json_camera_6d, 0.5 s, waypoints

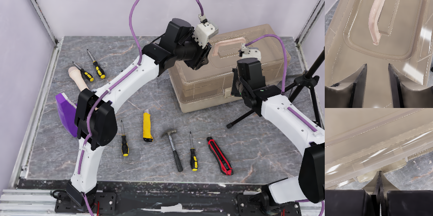R 268 -82 962, 8 -38 92, 100 6 -6, 0. L 143 -176 934, 76 -18 62, 52 75 -42, 31. Camera 962, -3 -50 -87
{"right": {"position": [0.268, -0.082, 0.962], "rotation": [0.033, -0.924, -0.382, 0.997, 0.059, -0.057], "gripper": 0.000}, "left": {"position": [0.143, -0.176, 0.934], "rotation": [0.388, -0.642, -0.661, 0.517, 0.746, -0.420], "gripper": 0.031}}

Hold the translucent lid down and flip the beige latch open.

{"right": {"position": [0.270, -0.069, 0.982], "rotation": [0.025, -0.926, -0.376, 0.996, 0.054, -0.068], "gripper": 0.000}, "left": {"position": [0.142, -0.169, 0.943], "rotation": [0.405, -0.655, -0.637, 0.516, 0.740, -0.432], "gripper": 0.030}}
